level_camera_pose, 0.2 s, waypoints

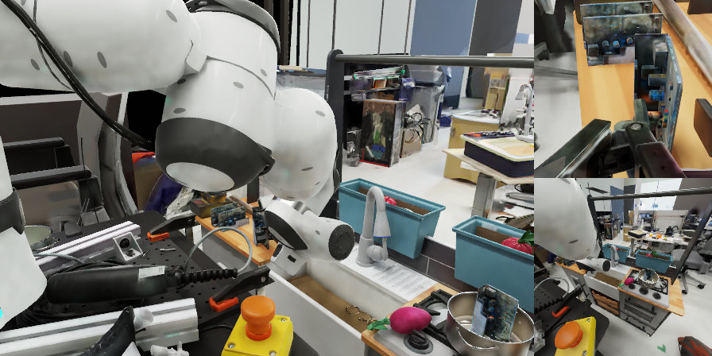R -1 454 935, -42 33 85, 89 -3 45, 38. Camera 512, 0 31 95, 100 0 0
R500614484458533585589497545038

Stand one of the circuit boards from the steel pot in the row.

R499614482457534584589497546038
